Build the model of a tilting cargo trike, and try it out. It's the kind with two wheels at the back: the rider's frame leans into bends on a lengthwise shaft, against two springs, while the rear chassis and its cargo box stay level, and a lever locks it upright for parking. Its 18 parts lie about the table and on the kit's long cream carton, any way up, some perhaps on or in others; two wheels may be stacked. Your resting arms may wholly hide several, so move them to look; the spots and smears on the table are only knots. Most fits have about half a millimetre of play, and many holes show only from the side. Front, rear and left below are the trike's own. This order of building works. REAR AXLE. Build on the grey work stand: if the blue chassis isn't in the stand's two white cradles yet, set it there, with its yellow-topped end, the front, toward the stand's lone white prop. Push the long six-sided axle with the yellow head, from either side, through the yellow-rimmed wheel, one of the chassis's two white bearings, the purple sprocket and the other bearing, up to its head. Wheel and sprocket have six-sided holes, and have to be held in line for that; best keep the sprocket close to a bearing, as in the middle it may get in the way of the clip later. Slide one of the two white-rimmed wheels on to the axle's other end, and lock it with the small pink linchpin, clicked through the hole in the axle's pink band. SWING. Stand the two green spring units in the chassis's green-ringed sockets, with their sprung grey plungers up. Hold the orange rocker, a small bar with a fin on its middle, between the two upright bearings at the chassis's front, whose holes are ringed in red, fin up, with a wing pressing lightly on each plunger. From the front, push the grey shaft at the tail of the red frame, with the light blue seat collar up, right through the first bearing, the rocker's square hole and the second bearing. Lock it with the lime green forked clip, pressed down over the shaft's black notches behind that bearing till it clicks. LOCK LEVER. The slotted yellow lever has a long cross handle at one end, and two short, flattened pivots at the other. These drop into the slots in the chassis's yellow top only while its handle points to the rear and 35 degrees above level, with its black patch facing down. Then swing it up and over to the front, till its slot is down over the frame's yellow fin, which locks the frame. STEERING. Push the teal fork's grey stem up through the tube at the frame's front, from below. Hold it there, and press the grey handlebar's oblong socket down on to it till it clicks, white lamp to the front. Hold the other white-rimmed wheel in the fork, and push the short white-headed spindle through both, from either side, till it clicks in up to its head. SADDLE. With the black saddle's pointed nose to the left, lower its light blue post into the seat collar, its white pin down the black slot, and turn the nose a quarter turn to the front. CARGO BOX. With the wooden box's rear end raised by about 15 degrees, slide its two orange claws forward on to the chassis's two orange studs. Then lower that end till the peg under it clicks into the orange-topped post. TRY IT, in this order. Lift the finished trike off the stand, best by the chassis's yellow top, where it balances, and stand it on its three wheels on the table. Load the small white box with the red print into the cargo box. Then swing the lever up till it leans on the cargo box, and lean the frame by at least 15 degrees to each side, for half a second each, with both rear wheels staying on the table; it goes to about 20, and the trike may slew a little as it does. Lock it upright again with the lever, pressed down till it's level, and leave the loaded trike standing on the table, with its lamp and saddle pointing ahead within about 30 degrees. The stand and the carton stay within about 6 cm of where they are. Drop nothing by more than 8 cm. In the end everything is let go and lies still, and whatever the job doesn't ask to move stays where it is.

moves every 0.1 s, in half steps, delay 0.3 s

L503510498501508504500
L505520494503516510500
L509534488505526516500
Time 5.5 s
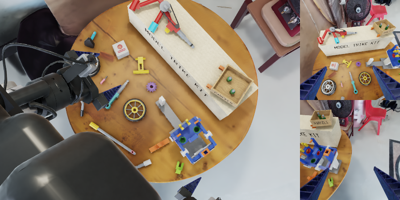C581 R542774229551557565579501438104e472695140 L469750309568557546556500417104e372688240

L512542486504530519500
L513544488506532521488
L513542488506532521488
L512542486504532519493
